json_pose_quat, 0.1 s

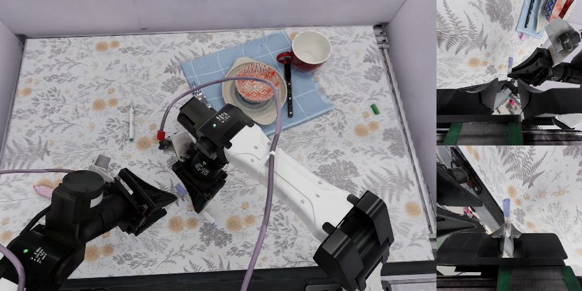R 223 39 111, -39 47 -79, 58 -54 -61, 11. L 223 107 147, 43 -55 -72, 50 -52 70, 47. Camera 146 1 746, 32 -2 -95, -4 -100 0
{"right": {"position": [0.223, 0.039, 0.111], "rotation": [0.309, -0.871, -0.369, 0.096], "gripper": 0.011}, "left": {"position": [0.223, 0.107, 0.147], "rotation": [0.360, 0.863, 0.336, 0.112], "gripper": 0.047}}

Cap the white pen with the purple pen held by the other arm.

{"right": {"position": [0.211, 0.036, 0.101], "rotation": [0.253, -0.867, -0.418, 0.097], "gripper": 0.000}, "left": {"position": [0.237, 0.157, 0.163], "rotation": [0.291, 0.868, 0.370, 0.157], "gripper": 0.048}}
